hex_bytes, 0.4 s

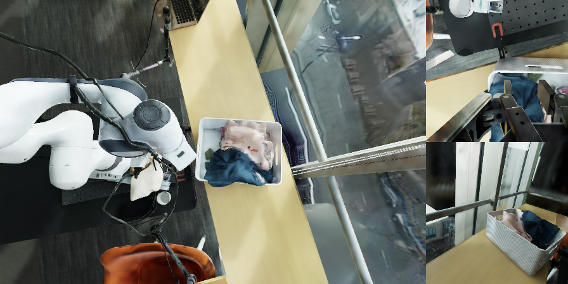R -120 729 98, 1 99 -11, 6 11 99, 35. Camera 1075, 0 98 20, 100 0 0

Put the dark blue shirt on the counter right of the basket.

3448ABA3D86381382999E
